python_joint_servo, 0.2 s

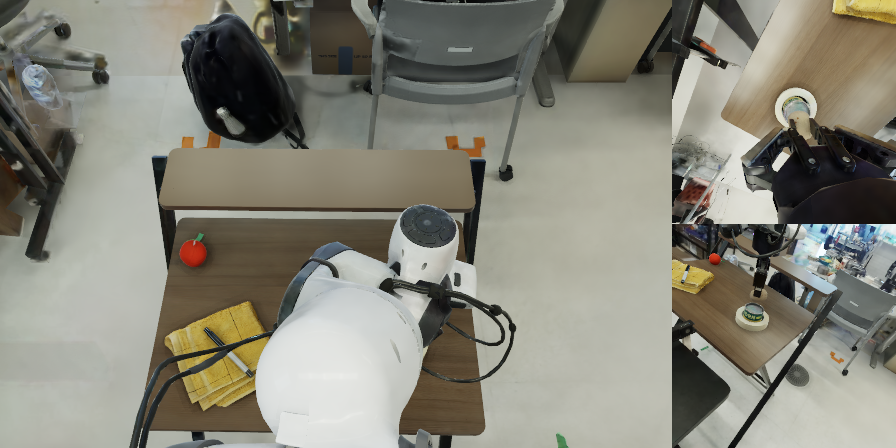R joints 14 34 -23 -116 21 148 29, 590 -94 122, 1 -1 -100, 78 62 0, 30. Camera 245 2 1034, 51 3 -86, 5 -100 -1
arm.servo_j([0.245, 0.597, -0.395, -2.029, 0.358, 2.578, 0.504])
arm.gripper.move(0.030)

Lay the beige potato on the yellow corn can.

arm.servo_j([0.223, 0.614, -0.375, -2.020, 0.371, 2.582, 0.465])
arm.gripper.move(0.000)
